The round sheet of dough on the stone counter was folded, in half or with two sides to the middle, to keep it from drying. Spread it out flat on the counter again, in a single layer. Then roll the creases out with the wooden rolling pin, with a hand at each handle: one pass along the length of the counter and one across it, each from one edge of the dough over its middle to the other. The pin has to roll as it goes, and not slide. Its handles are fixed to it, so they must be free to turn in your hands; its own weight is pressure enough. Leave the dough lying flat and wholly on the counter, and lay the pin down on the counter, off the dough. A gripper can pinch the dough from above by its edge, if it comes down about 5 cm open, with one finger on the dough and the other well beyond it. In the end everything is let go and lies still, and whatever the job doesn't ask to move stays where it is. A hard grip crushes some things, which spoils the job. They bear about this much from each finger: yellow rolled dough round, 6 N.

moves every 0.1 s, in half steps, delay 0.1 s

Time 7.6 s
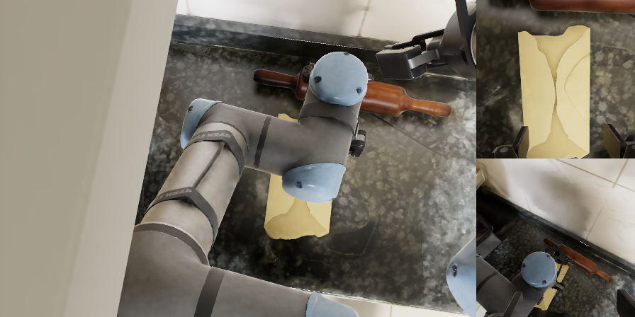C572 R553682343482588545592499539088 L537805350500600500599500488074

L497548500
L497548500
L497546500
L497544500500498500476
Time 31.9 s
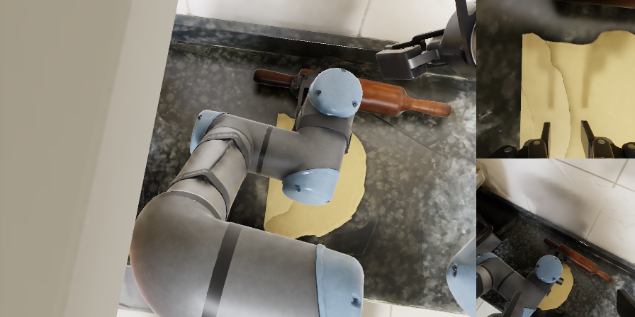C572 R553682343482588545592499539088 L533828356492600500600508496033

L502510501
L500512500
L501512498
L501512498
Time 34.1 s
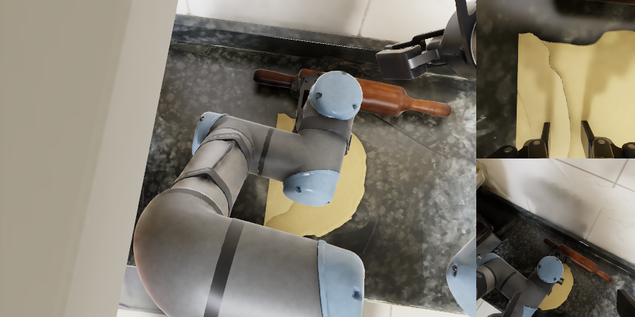C572 R553682343482588545592499539088 L533831356491600500600509497026

hold
hold
hold
hold
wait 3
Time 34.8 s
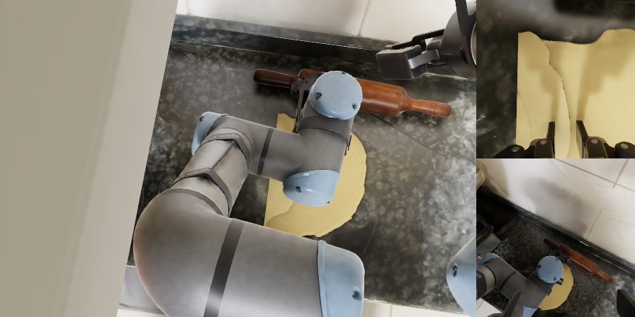C572 R553682343482588545592499539088 L533831356492600500600508497023

hold
L502500501502500501491
L502502501502500501491
L502502501502500501491
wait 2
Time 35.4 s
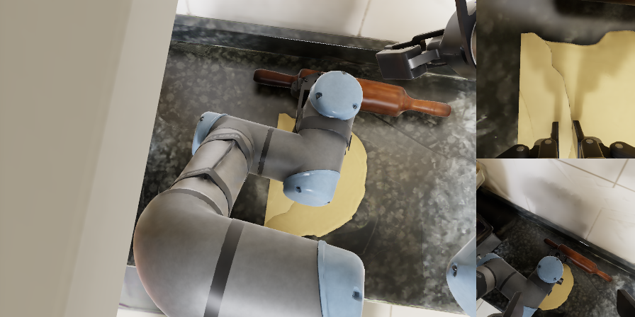C572 R553682343482588545592499539088 L533831357491600501600509497015

hold
hold
L500502497
L500502497
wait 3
L498500499498500499520
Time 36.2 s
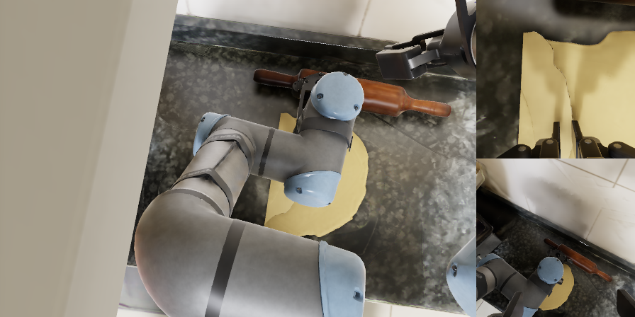C572 R553682343482588545592499539088 L533831356491600501600509497015

L498500499498500499520
L500500500500500500520
L499500502500500500520
L499498502500500500507
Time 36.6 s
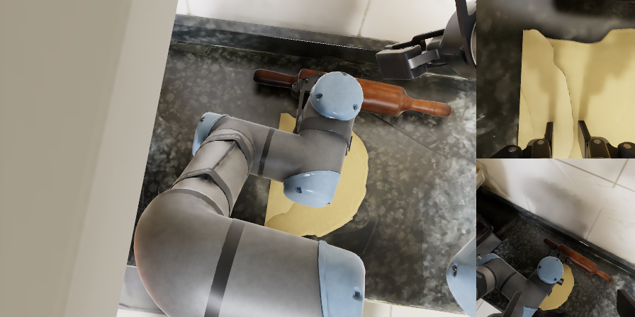C572 R553682343482588545592499539088 L533831356492600500600508497031

hold
hold
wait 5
L502500501500500500488
L502500501500500500488
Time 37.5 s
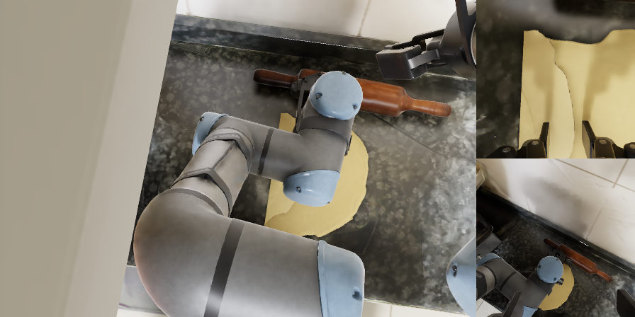C572 R553682343482588545592499539088 L533831356491600500600509497035

L500500500500500500488
hold
hold
hold
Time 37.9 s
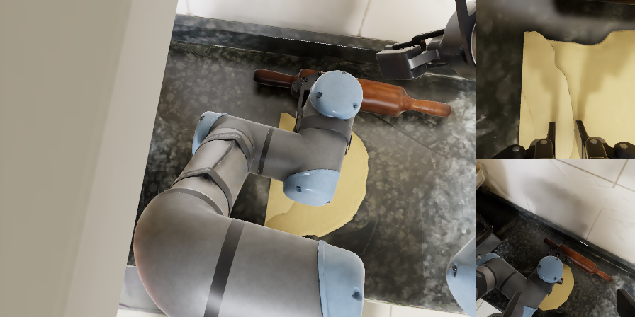C572 R553682343482588545592499539088 L533831356492600500600508497023

hold
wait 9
L502500501500500500487
L502500501500500500487
L502500501500500500487
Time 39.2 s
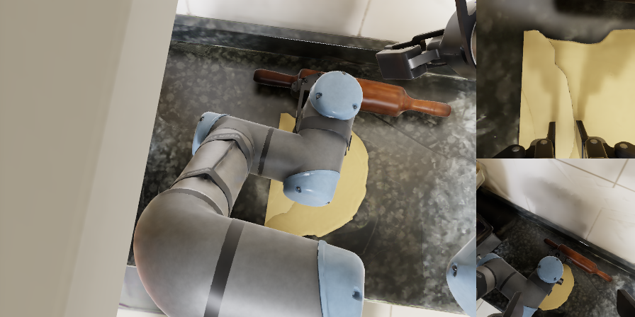C572 R553682343482588545592499539088 L533831356491600500600508497023

hold
hold
hold
hold
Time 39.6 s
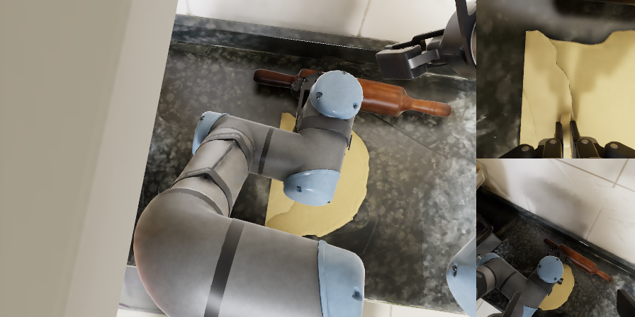C572 R553682343482588545592499539088 L533831357492600500600508497010

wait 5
L498492499
L497484500
L496476499
L492466501
L489462502501500498500
L486460502501502498500
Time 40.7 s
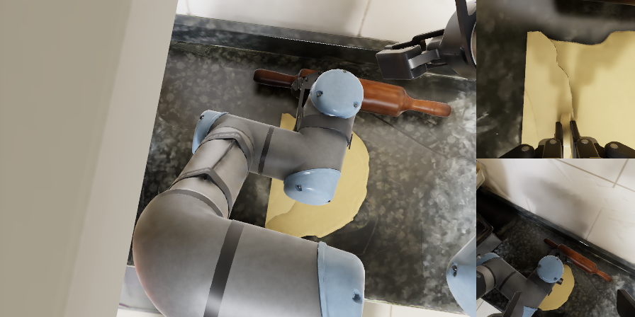C572 R553682343482588545592499539088 L533829356491600500600509497010

L483458503
L480458503501504496500
L485466504
L488476504
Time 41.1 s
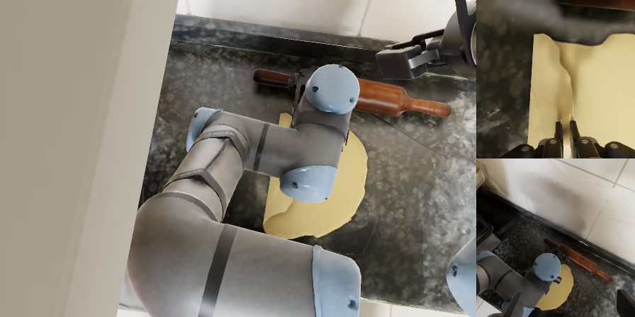C572 R553682343482588545592499539088 L531824356493600500600507496010

L493484503
L496490502
L498492503
L499494502
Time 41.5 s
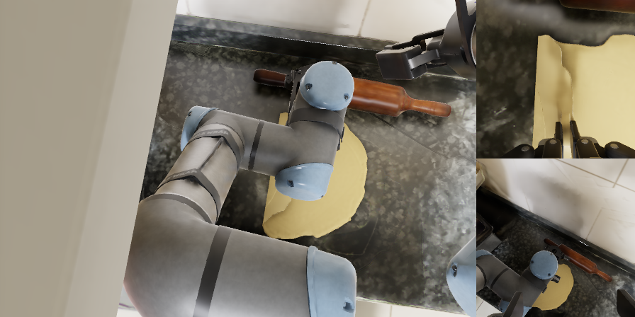C572 R553682343482588545592499539088 L530823356493600500600507495010

L499496502
hold
hold
hold
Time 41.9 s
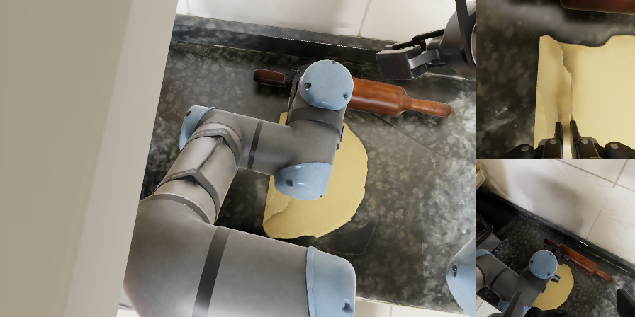C572 R553682343482588545592499539088 L530822357494600500600506495010

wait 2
L497496500
L494492501
L490488500
L487486501500502500500
L484486501
L484486501500504500500
L484486501
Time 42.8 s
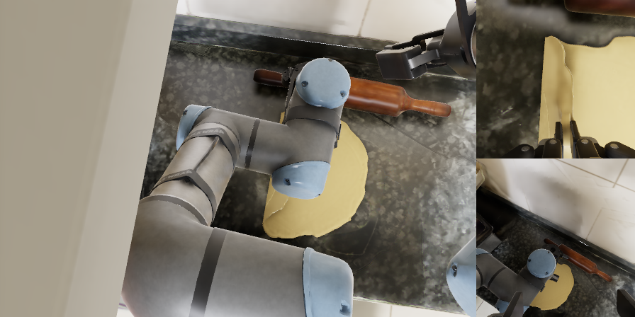C572 R553682343482588545592499539088 L528821357494600501600506494010

L483488500498504499500
L483488500
L483490500498504499500
L482490502
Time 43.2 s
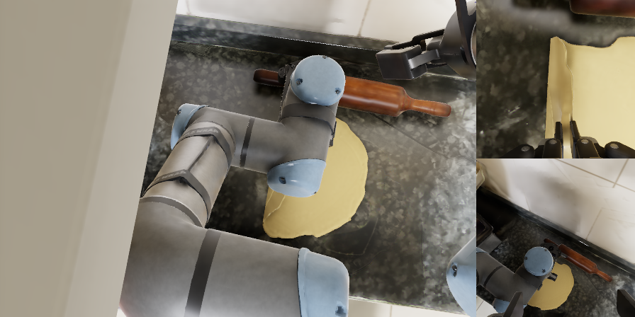C572 R553682343482588545592499539088 L527819357494600500600506493010

L482492502500504497500
L480492501
L480494501500504497500
L480494501
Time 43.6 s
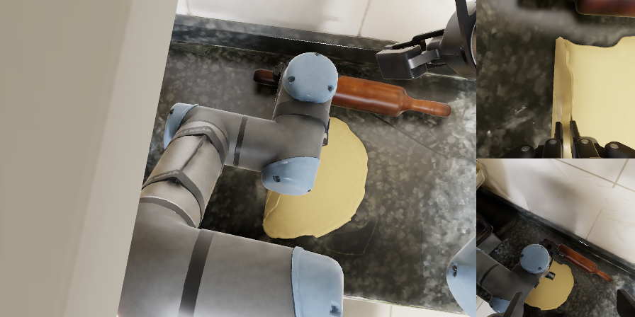C572 R553682343482588545592499539088 L524818357495600500599505491010

L480496501500504500500
L479496502500504500500
L479498502
L479498502500504500500
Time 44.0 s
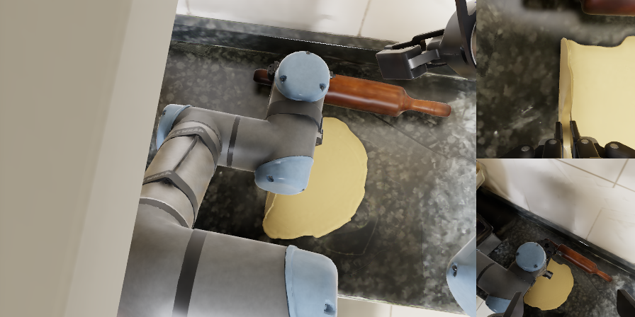C572 R553682343482588545592499539088 L522817358495600500599505490010

L479500502498504499500
L479500502500506497500
L479502502
L479504502
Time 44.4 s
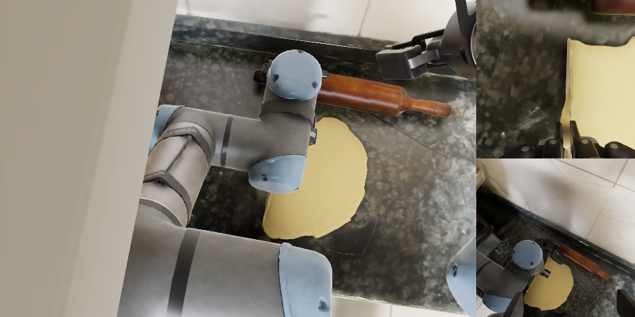C572 R553682343482588545592499539088 L520817358496600500599504488010

L479504502500504500500
L479506502500504500500
L479506502
L480508501498504499500
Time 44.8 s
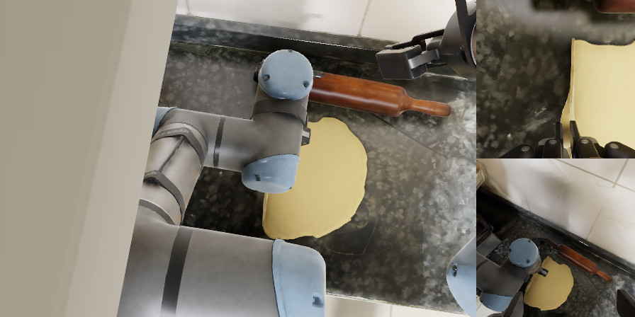C572 R553682343482588545592499539088 L517818358496600501599504486010

L480510501
L480510501500504497500
L480512501
L480516501498504499500
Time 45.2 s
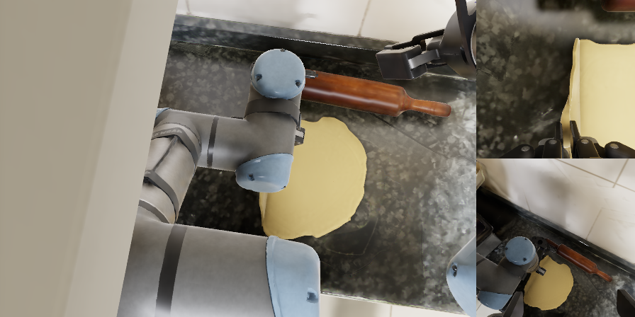C572 R553682343482588545592499539088 L514818359497600501599503485010

L481516499
L486516500
L487516498498504499500
L488516499
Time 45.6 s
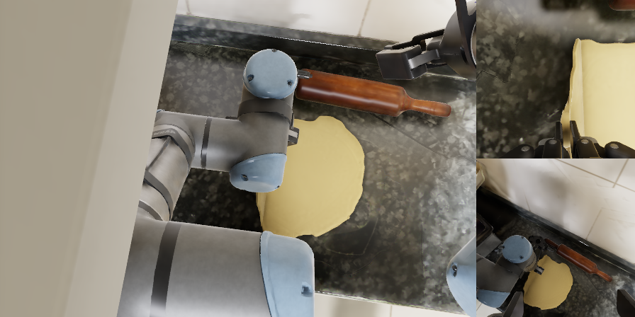C572 R553682343482588545592499539088 L512819359498600501599503483010

L490516498
L491516496
L492516497
L493516495
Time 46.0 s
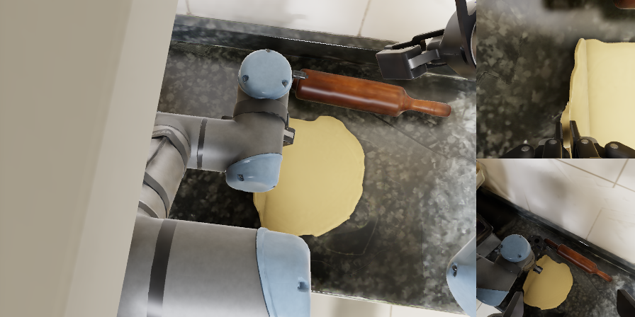C572 R553682343482588545592499539088 L511820360498600501598502482010

L493516495
L496516495
L496516495
L495514497498502499500
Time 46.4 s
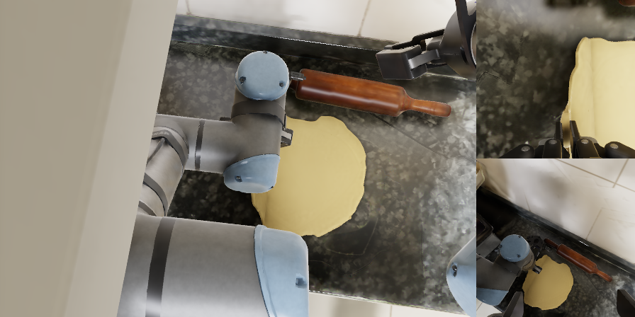C572 R553682343482588545592499539088 L510821359498600500598502482010

L494514498
L494512498
L495512497
L495512497
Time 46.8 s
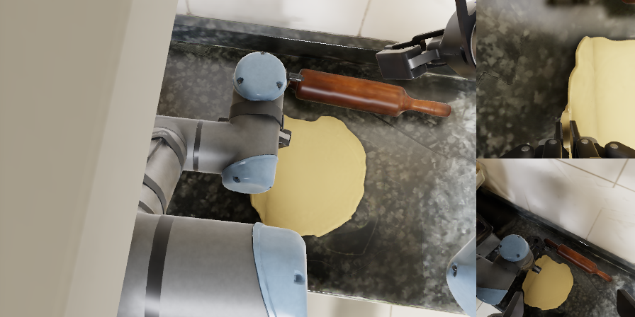C572 R553682343482588545592499539088 L510822359498600500598502482010

L497512498
L497512498
L497512498
L497512498
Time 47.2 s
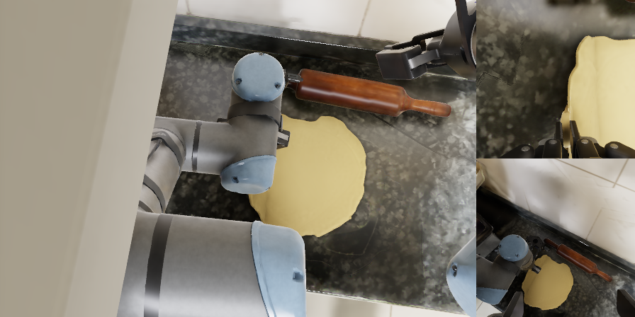C572 R553682343482588545592499539088 L509823359499600500598501481010

L497510498
L497510498
L497508498
L497508498
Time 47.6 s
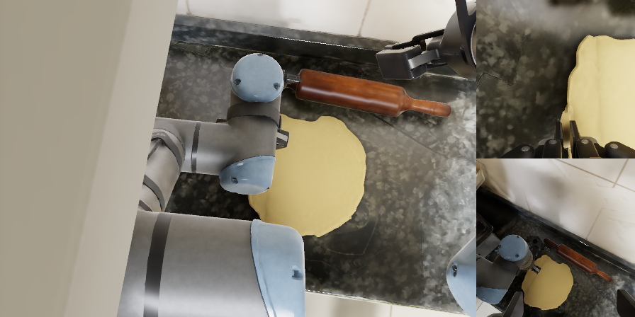C572 R553682343482588545592499539088 L509824359499600500598501481010

L500506497
L500506497
L500504497
L500504497
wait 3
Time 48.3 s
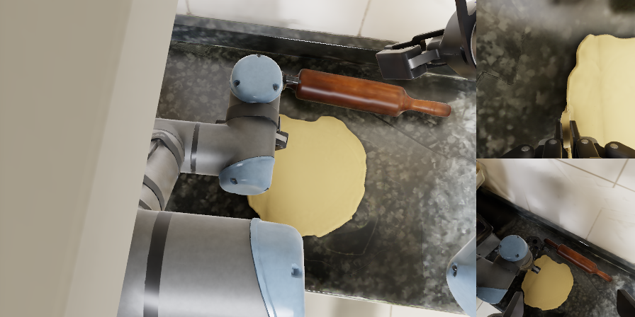C572 R553682343482588545592499539088 L509825359499600500598501481010

L500500500500502500530
L500498500500502500530
L500498500500502500530
L500498500500500500530
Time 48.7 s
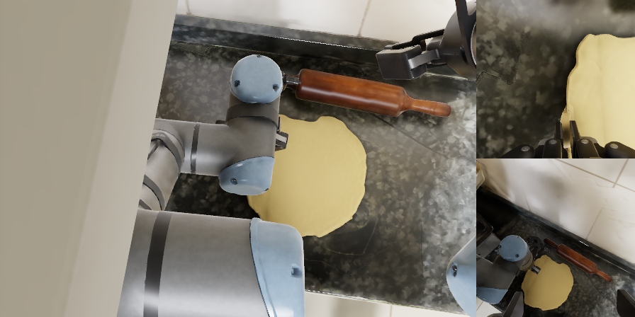C572 R553682343482588545592499539088 L509825359499600500598501481017

L502498501500500500517
hold
hold
hold
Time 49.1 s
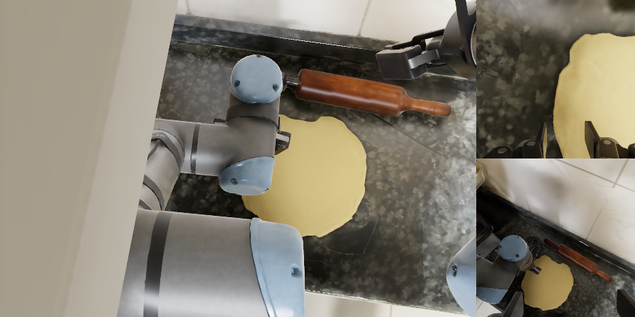C572 R553682343482588545592499539088 L509825359499600499598501481040

hold
hold
hold
hold
